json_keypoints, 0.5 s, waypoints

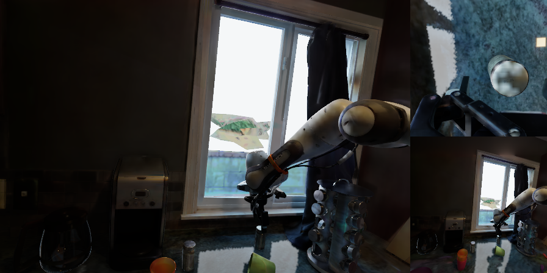R 651 -110 93, -7 -16 -98, -91 42 -1, 89. Camera 47 586 563, 85 -52 -10, -51 -85 8
{"arm": {"points": [659.4, -90.5, 211.1, 700.6, -132.5, 93.3, 601.8, -87.4, 92.7]}}

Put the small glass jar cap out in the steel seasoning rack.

{"arm": {"points": [646.0, -109.0, 218.1, 695.5, -131.1, 98.0, 595.9, -87.7, 98.1]}}
